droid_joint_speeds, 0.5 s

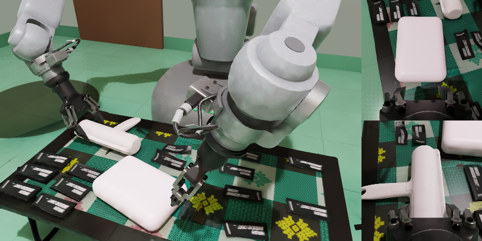R joints 19 31 -78 79 41 -4 -51, 485 -230 28, 6 57 -82, 99 -10 0, 66. L joints -23 -79 78 -18 -38 -11 81, 657 101 92, -10 -40 -91, -97 24 0, 63. Camera 997 224 490, -78 -30 -55, -35 94 0

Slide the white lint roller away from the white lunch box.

[0.05, -0.05, 0.01, -0.03, -0.02, 0.04, -0.10, 0.75, 0.00, 0.00, 0.00, 0.00, 0.00, 0.00, 0.00, 0.34]
